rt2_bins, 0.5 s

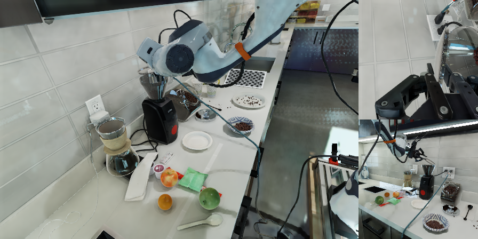R 775 -82 402, 73 -62 -28, -21 18 -96, 22. Camera 302 529 622, 43 -72 -55, -88 -48 -7

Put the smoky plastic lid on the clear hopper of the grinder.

0 124 130 102 146 148 129 141
